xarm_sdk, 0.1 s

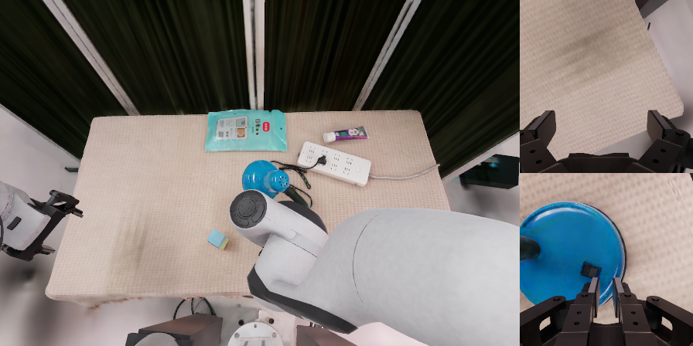R 334 -25 59, 5 -19 -98, -95 29 -10, 14. L 271 459 218, 0 0 -100, -93 38 0, 83. Camera 187 -4 840, 40 6 -92, 10 -99 -2
right.set_servo_cartesian([334.2, -25.2, 59.4, -174.0, -9.6, -108.3])
right.set_gripper_position(140)
left.set_servo_cartesian([271.3, 458.6, 217.7, 179.9, -0.3, -112.1])
left.set_gripper_position(827)

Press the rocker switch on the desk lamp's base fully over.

right.set_servo_cartesian([321.5, -10.1, 117.4, -172.6, -10.8, -108.2])
right.set_gripper_position(537)
left.set_servo_cartesian([271.2, 458.8, 217.4, 179.9, -0.2, -112.0])
left.set_gripper_position(829)
